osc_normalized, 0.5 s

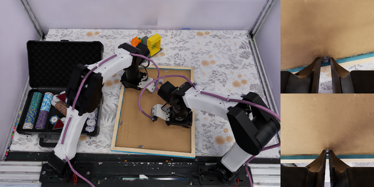R 191 -170 38, 0 -4 -100, 99 -11 0, 7. L 396 79 26, 0 -5 -100, -90 45 -2, 18. Camera -186 -5 929, 51 3 -86, 2 -100 -2

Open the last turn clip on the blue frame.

[0.000, 0.000, 0.000, 0.000, 0.000, 0.000, 1.00, -0.023, 0.016, -0.020, -0.010, -0.008, -0.316, 1.00]
